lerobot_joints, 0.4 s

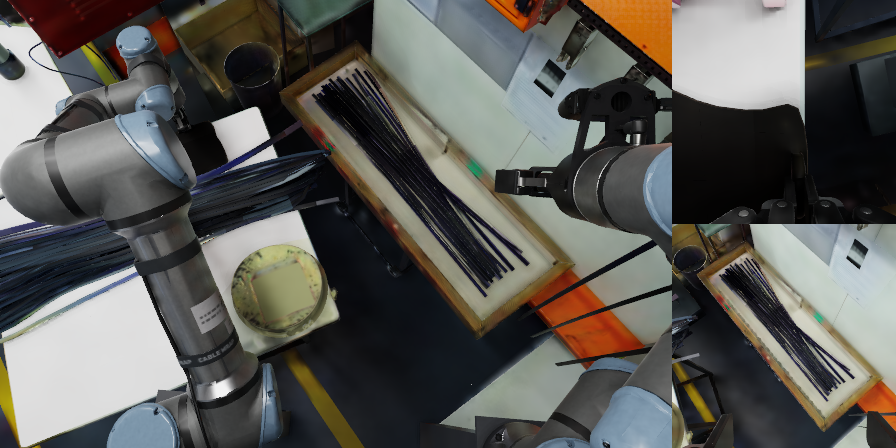R joints -41 -53 -111 -86 70 44, 369 -227 512, 47 3 -88, 3 -100 -2, 88. L joints -66 -141 -76 -53 90 -94, 732 486 23, 0 0 -100, 89 46 0, 9. Camera 77 -1 1072, 36 6 -93, 8 -100 -4
{"right_j1.pos": -40.6, "right_j2.pos": -53.1, "right_j3.pos": -110.5, "right_j4.pos": -85.9, "right_j5.pos": 70.1, "right_j6.pos": 44.0, "right_grip.pos": 100, "left_j1.pos": -66.0, "left_j2.pos": -141.1, "left_j3.pos": -76.3, "left_j4.pos": -52.8, "left_j5.pos": 89.9, "left_j6.pos": -94.0, "left_grip.pos": 10}

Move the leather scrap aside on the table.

{"right_j1.pos": -40.6, "right_j2.pos": -53.1, "right_j3.pos": -110.5, "right_j4.pos": -85.9, "right_j5.pos": 70.1, "right_j6.pos": 44.0, "right_grip.pos": 100, "left_j1.pos": -66.0, "left_j2.pos": -141.0, "left_j3.pos": -76.3, "left_j4.pos": -52.7, "left_j5.pos": 90.0, "left_j6.pos": -94.0, "left_grip.pos": 0}
